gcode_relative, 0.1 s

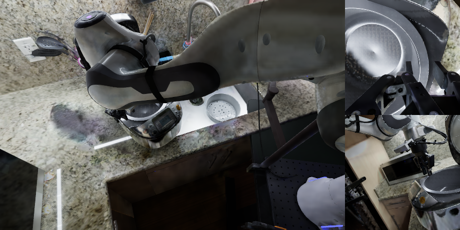R 704 -179 333, -3 1 -100, 41 91 0, 32. Camera 503 154 876, 7 -54 -84, -99 -13 0

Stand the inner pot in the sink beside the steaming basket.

G91 G1 X-0.5 Y-0.2 Z-0.2 A0.0 B0.0 C0.0 S31.3
